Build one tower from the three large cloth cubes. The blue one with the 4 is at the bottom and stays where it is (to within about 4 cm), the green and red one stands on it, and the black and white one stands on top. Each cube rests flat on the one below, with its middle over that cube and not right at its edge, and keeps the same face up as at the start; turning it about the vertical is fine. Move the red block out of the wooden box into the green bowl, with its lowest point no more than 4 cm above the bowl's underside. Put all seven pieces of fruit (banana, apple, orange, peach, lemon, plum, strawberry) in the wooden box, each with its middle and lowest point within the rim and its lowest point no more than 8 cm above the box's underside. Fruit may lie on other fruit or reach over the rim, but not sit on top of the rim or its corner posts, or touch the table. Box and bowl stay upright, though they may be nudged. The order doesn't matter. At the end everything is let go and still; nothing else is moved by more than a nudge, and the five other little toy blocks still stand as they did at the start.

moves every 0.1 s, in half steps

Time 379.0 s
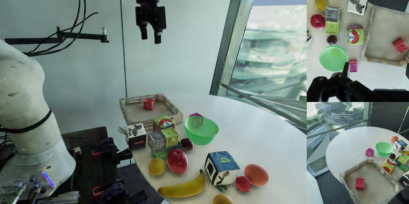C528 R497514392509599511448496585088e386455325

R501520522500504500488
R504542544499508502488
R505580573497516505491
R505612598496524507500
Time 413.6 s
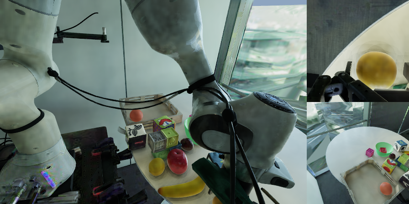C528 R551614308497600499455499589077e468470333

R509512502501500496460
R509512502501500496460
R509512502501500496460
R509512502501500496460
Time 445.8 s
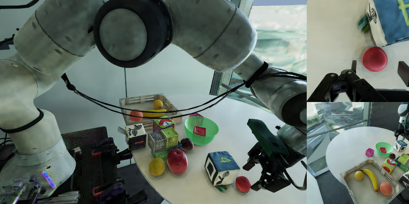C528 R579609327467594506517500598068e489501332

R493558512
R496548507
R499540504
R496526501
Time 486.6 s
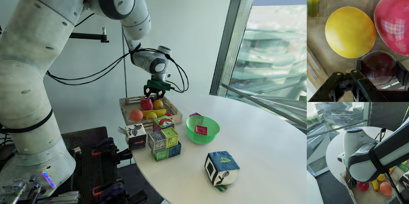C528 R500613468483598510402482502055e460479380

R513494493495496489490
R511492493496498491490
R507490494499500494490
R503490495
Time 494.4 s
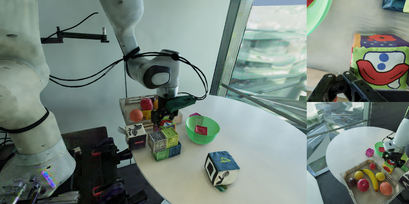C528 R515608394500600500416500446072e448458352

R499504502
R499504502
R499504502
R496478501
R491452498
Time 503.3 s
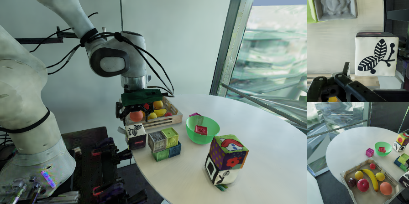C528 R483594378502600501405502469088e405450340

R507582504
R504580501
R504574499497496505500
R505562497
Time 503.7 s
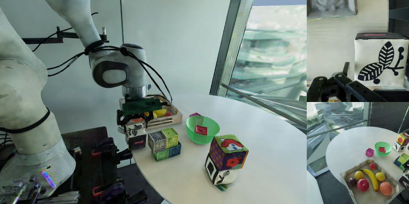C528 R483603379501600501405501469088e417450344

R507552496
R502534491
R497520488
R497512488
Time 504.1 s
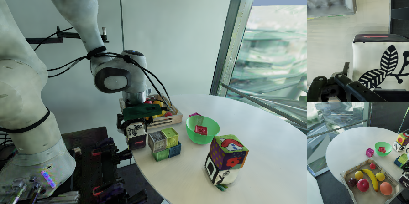C528 R482607379500600501405500469088e423450346

R502508489
R502506489498498500460
R502506489498498500460
R502506489498498500460
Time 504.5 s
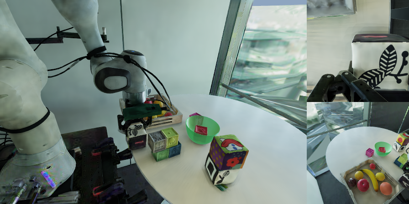C528 R482607379500600501405500469075e423450346

R502506489498498500460
R500506490498498500460
R500506492498498500460
R499506494498498500460
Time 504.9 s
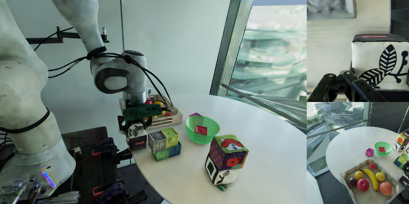C528 R483608378500600500405500468071e423450346

R497506497
R498504499
R498504500
R498502500
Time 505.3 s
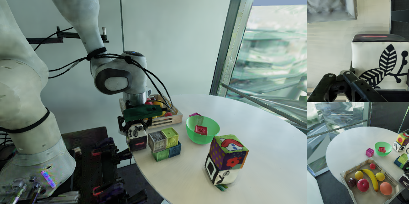C528 R483608377500600500405500467071e423450346

R493476497
R490450494
R491402496
R496358499
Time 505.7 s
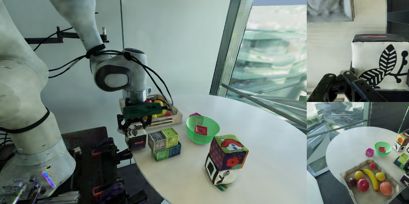C528 R482606377498600499405498467071e420450345

R506318501503504497490
R513298501505508497490
R538306489507508496490
R562322477507510496490
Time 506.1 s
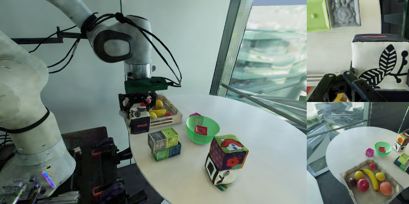C528 R487579375500600498404500471071e395451336

R604366453506510499490
R639402434503510503490
R661438425504508507490
R675460421502508510490
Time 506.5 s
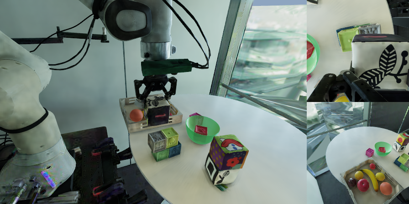C528 R503565366504600499403504478071e394452336

R676472427503506512490
R674474430502506510490
R673474434502504510490
R673470434502504508490
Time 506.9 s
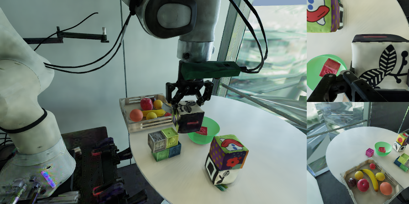C528 R527562353503600499401503485071e416449338

R670476437502502508490
R666480438502502508490
R645498445502498508490
R625510454501496506490
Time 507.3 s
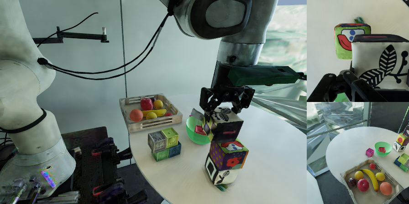C528 R553561341502600498401502489071e438453339

R592520474503494505490
R566524492503494505490
R535518510505494505490
R513510521507494503490
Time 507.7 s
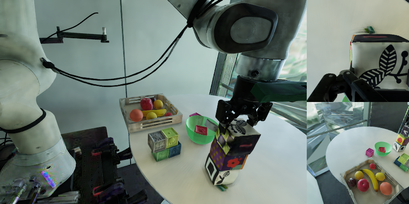C528 R561567336500600497401500489071e450458339

R503496522506494501490
R501490522506494501490
R501488522506494501490
R503488522506494501490
R503488522506494501490
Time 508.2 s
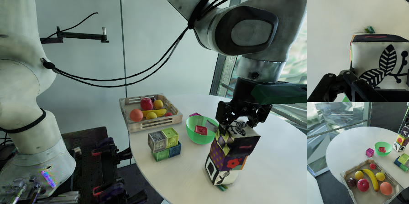C528 R561569336500600497401499489071e450458339

R503488522506494501490
R501488522506496501490
R500490516506498501490
R498492511
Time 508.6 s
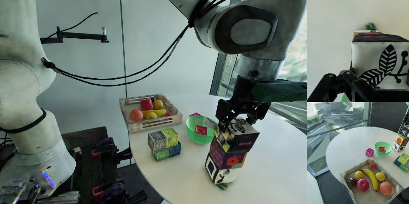C528 R562568339500600499401500487071e450458340

R497494503
R497494497
R497496497
R497498497
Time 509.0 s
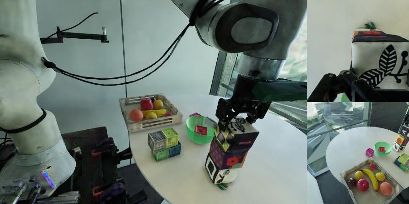C528 R562567339499600500401500487071e450458340

hold
hold
hold
R498498500500500500517
R498498500500500500517
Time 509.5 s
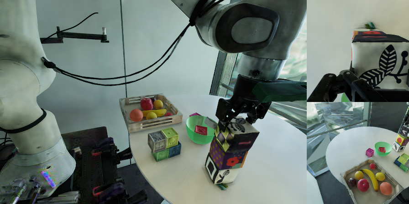C528 R562567339499600500401499487075e450458340

R498498500500500500517
R500498500500500500510
hold
hold
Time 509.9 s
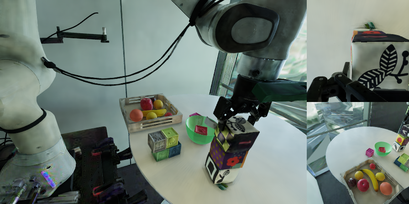C528 R562567339499600500401499487088e450458340

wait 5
R496480499
R490460500
R492422500
R494392499
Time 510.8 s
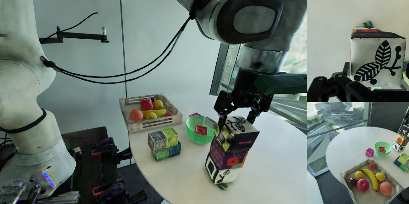C528 R561563339499600500401499487088e449457339

R498378499
R499376496
R505402495
R511428495
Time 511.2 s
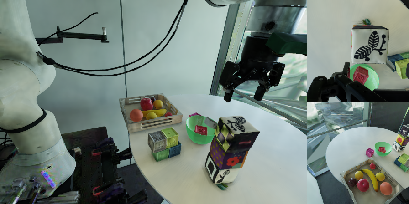C528 R560544340500600501401500486088e442455339

R513466495
R513492493
R511506493
R509510494
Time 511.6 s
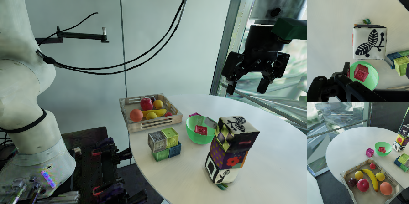C528 R561538340500600502401500486088e442454339

R511510493
R511510493
R511510493
R509506494
R507502494
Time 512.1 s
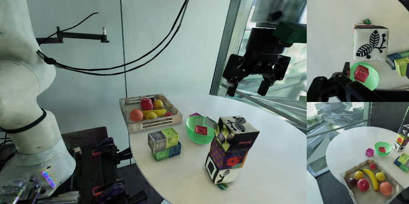C528 R562540340499600501401499486088e443455339

R503500495
R501498496
hold
hold
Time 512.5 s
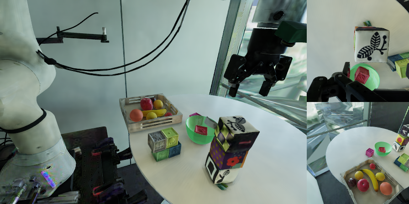C528 R562540339499600500401499486088e444455339

hold
hold
hold
hold
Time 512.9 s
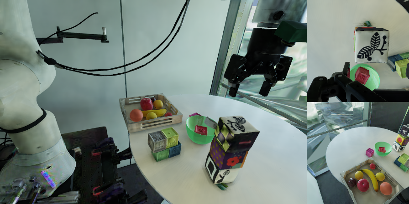C528 R562540339499600500401499487088e444455339

hold
hold
hold
hold
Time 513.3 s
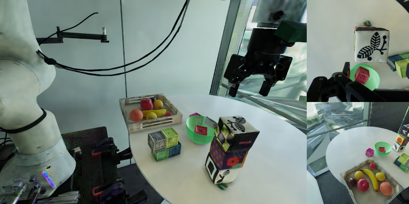C528 R562540339499600500401499487088e444455339

hold
hold
hold
hold
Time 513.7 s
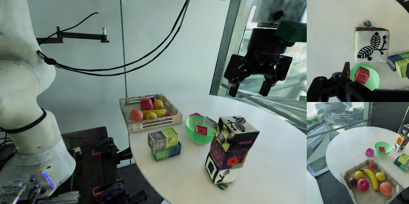C528 R562540339499600500401499487088e444455339

done
